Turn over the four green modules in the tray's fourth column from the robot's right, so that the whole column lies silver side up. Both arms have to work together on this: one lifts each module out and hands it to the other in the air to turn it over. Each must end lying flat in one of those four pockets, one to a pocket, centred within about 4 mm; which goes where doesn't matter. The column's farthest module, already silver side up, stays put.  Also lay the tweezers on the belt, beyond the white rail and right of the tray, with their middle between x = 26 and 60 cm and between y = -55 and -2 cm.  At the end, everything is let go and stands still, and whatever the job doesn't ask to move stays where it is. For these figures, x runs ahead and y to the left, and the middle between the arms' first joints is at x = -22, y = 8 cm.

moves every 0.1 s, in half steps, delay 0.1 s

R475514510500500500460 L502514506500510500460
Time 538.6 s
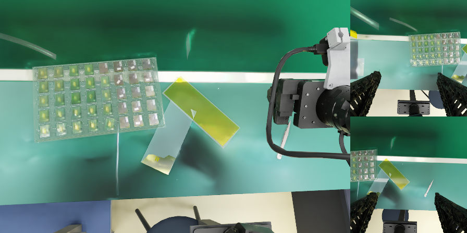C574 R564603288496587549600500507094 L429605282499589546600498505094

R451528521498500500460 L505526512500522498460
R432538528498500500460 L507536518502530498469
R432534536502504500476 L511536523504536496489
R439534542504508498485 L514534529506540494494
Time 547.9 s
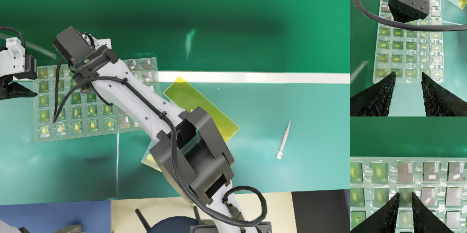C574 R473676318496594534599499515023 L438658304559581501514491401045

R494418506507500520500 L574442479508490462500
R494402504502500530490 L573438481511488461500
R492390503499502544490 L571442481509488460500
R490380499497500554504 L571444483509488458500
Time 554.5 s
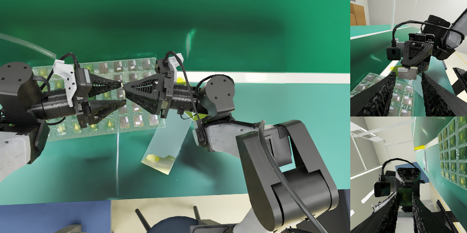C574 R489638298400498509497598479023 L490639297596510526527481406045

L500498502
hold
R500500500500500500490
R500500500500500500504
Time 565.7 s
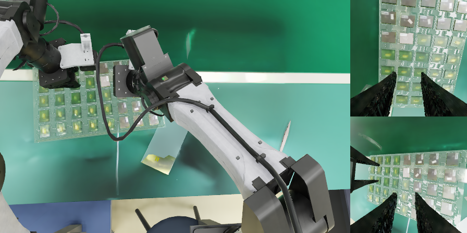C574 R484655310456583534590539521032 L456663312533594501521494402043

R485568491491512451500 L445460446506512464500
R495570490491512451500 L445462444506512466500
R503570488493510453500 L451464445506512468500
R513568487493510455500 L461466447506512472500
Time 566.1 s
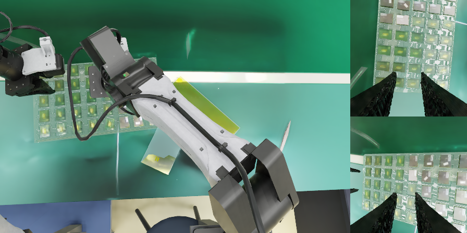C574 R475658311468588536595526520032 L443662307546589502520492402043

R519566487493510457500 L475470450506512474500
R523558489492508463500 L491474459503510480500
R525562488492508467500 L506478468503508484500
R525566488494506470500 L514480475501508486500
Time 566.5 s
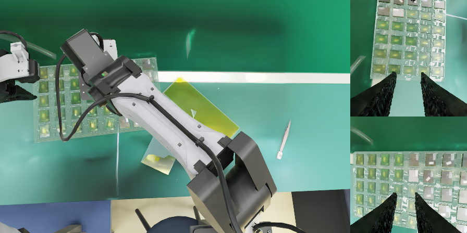C574 R473662311478591536597516519032 L436660303552585502517492402043

R523566487494506472500 L517482479501506488500
R519566487494506472500 L517482479501504488500
R517562489494506474500 L515484483501502490500
R519558491494504474500 L515484483501502490500
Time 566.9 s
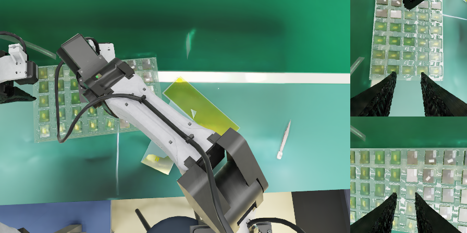C574 R473665310483592536598512518032 L436660302554584502515492401043

R521558489494504474500 L511484485501502492500
R523558487494504474500 L507484488
R523552485494504476500 L502484494
R525548486493504478500 L500488496
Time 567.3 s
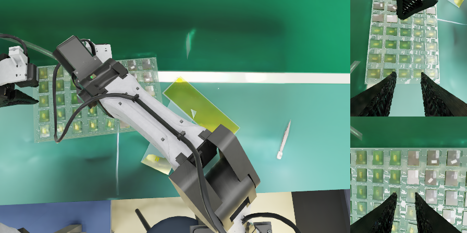C574 R472668311485592536598509517032 L438659300557582500513491401043

R525544488493504480500 L500492500
R525542488493504480500
R525542488493504480500
R525542488493504480500 L498504500
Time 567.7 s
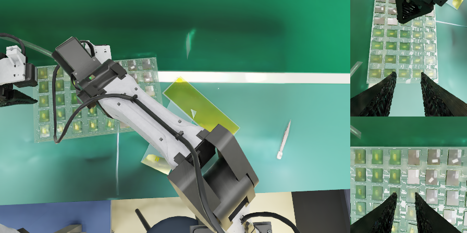C574 R472668311486592536598508517032 L438657300558582501513492401043

R523538487495504482500 L498504500
R519526489497502486500
R510510495499502492500
R506502498
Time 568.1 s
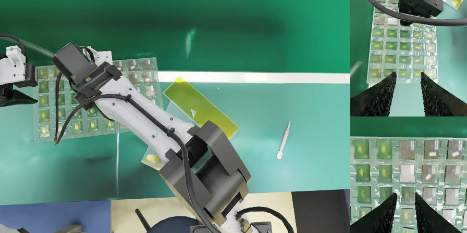C574 R474673309494594534599501516032 L438657300558582501513492401043

hold
hold
hold
hold
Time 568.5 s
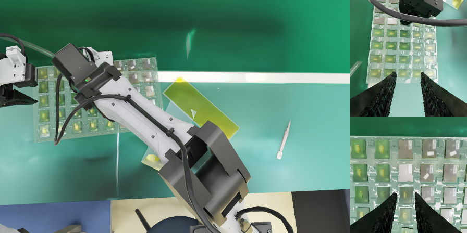C574 R475673309495594535599500515032 L438657300558582501514492401043

R498506500
R500510498498500500500
R502518498
R502522496496500498500
R502522494496498498500
R502516496
R502510496
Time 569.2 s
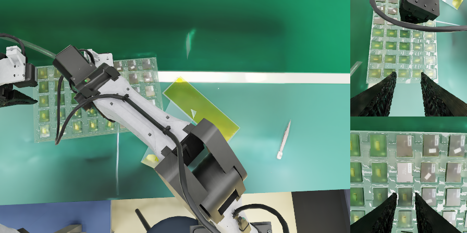C574 R475676309496594533599499515032 L438657300558582501514492401043

R500506496
R500506496
R500506496
R500506496
R500506496
R500506496
R500506496
R500506496
R500506496498500500484
R500506496498500500484
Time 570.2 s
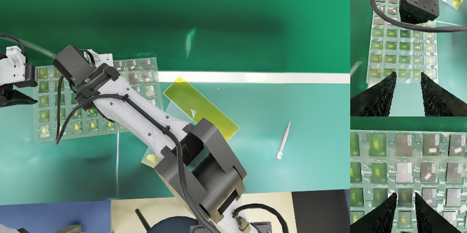C574 R475676309496594533599499515028 L438657300558582501514492401043

R504506498498500498491
R504506498498500498493
R504506498498500498493
R504506498498500498493
R504506498
R504506498
R504506498
R504506498
R504506498
R504506498
R504506498
R504506498
R502504498
R502504498
R502504498
R502504500
R502504500
R502504500498500500504
hold
R500504500500500500490
R498504498
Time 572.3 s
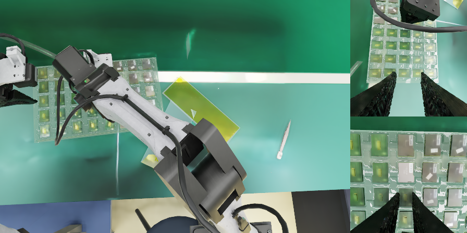C574 R475676309496594533599499516023 L438657300557582501514492401043

R498504498498500500504
R502504498
R498488502502500502500 L522488495501498490500
R494474504504500506500 L543478491501494482500
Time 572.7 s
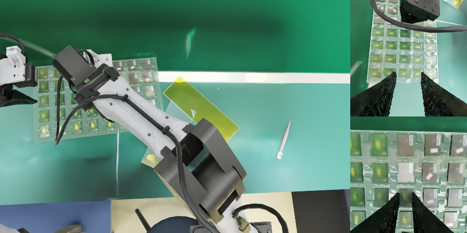C574 R475676309496594533599499516023 L438657300557582501514492401043

R492454505507500508500 L563464488504492474500
R490434507511500513500 L573448493508490468500
R490418505507500522500 L580430501514490465500
R492402505504500532500 L582424503516490463500
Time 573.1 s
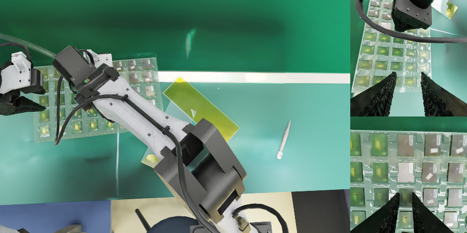C574 R475676309496594533599499516023 L444658296565576500516486402043

R488390505499500546500 L580428503514488463500
R488378505496502558500 L578434503512488463500
R484368503496502564500 L576434505513488461500
R478366503498500568490 L574434507515488461500
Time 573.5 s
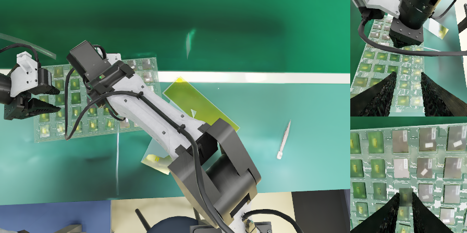C574 R478674307485596525598512513023 L454653295575566505519486403043

R467366510501502572504 L572436507515488461500
R465370514501502574500 L570436508515490461500
R465368514503504576500 L567436510517490459500
R465364516505504578500 L565436512517490459500
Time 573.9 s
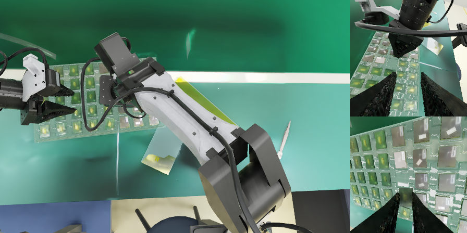C574 R480669305465592516594535508023 L463649294583554510522484404043

R469362514505502578500 L563438512517490459500
R469358516507502579500 L561436514517490461500
R471358516509502579500 L555438516518490463500
R473358512509502577500 L549438517518492465500
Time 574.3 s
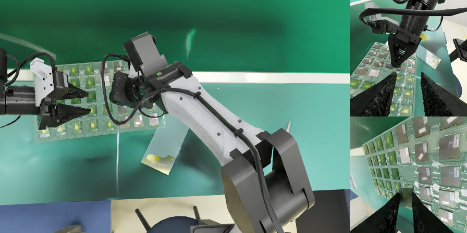C574 R482665303443581510582558498023 L471647293590542515525481405043

R477356511509500577500 L541440519518494467500
R481354511511500579500 L535440520518496469500
R485354509511500579500 L531444516518498473500
R490354507511500577490 L531444514520500475500
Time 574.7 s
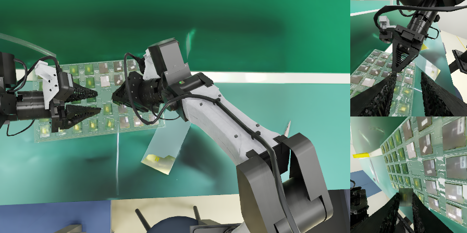C574 R483662301424565507564576487023 L476646293593531521528477407043

R492352507513498577490 L529442512522502477500
R496350506515498577504 L527442512521502479500
R500352504517498575500 L525442510521502479500
R504352502519496571500 L524444508521504481500
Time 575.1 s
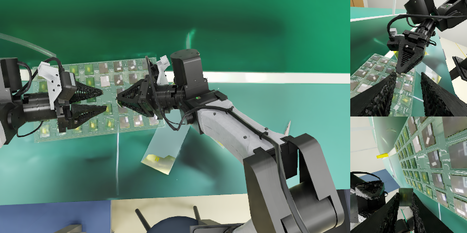C574 R486659300410543508540588475023 L479646294594524524530475408043

R504352502522496568490 L524444506521504481500
R506360500524494562490 L524442508523504483500
R508376497522494556504 L524446504521506483500
R512394493519494549500 L524446504523506485500
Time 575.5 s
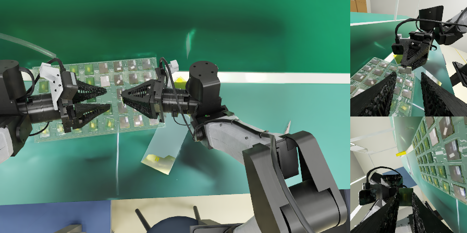C574 R488651299402519511515594470023 L481645295595518527531474409043

R508402495522494537500 L528450504521506487500
R504404496526494528490 L530458504519506491500
R500408496531494520490 L532464504516506495500
R500422496529494516504 L528472506514506497500
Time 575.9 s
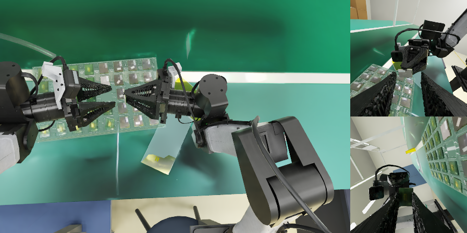C574 R489648299401506511502595467023 L484641295596513527529476407043

R500434498525496512500 L526480508512504497500
R500440498523496510500 L523482510512500499500
R500448500522498507490 L523482512512500499500
R500452502520498507490 L517480509514498499500
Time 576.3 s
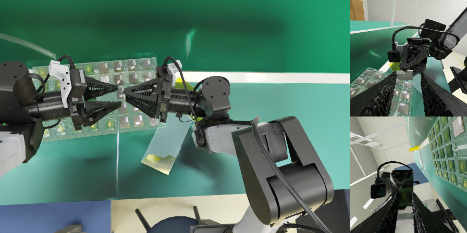C574 R489644298400502509499596471023 L487641296596511525527476407043

R500458502518500505504 L511482509514498499500
R500464504514500505500 L507484508512498501500
R500474504510500503500 L508484507512500501500
R500488506504500500490 L508484507512500501500
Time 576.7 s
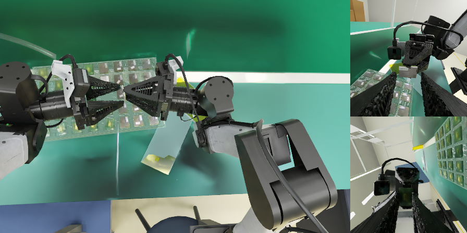C574 R489639298400499509497598479023 L488640296596511525527476407043

L508484507512500501500
R500504502498502500504 L506484506510500501500
R498506502 L504486506510500499500
R498506500 L502486506508500499500
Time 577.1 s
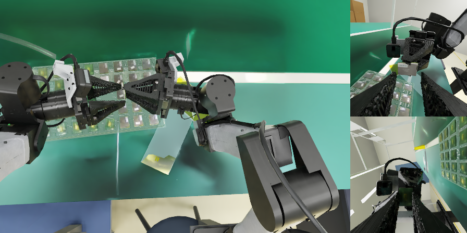C574 R489638298400498509496598480023 L489640296596511525527478406043

R500506500 L500488504506500500500
R498506500 L500494502
R498506500 L500496502
R498506500 L500496502
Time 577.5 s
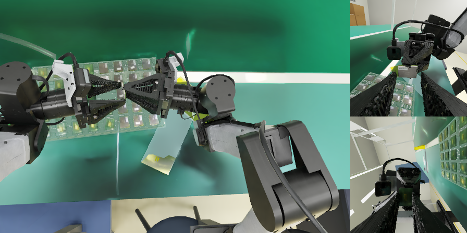C574 R489638298400498509496598480023 L489639296596510526527481406043

R500506500498500498490 L500496502
R500506500
R500506500498500498504
R500506500
hold
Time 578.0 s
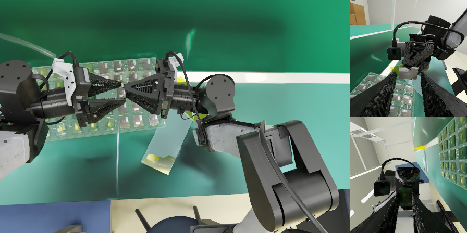C574 R489638298400499509497598479023 L489639297596510526527480406043

hold
R500500500500500500490
L500496500
R500500500500500500504 L500496500
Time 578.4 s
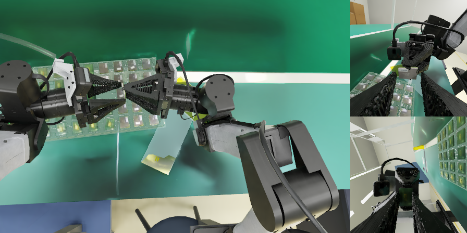C574 R489639298400499509497598479023 L489639297596510526527480406043

L502496500
L506496500
L506496500
L504498502
